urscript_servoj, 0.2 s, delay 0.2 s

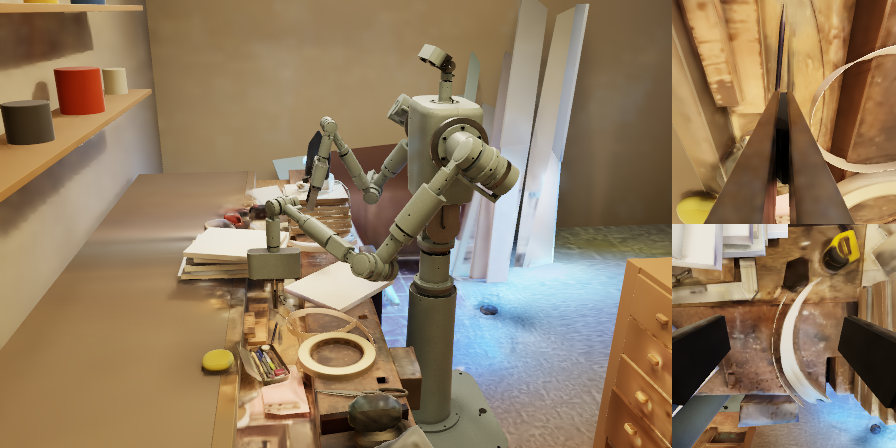R joints 120 -66 -82 -119 30 134 9, 394 -416 255, 27 1 -96, -3 -100 -2, 88. L joints -125 -94 142 -79 -25 104 38, 535 148 120, 1 1 -100, -100 2 -1, 0. Camera 508 1779 970, -9 -93 -34, -100 10 0
servoj([2.0898, -1.1563, -1.4296, -2.0803, 0.5193, 2.3394, 0.1584]) # right
rq_move(1) # right
servoj([-2.1810, -1.6404, 2.4778, -1.3746, -0.4282, 1.8103, 0.6603]) # left
rq_move(255) # left

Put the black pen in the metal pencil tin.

servoj([-2.1737, -1.6922, 2.5217, -1.2204, -0.4127, 1.6819, 0.7363]) # left
rq_move(197) # left
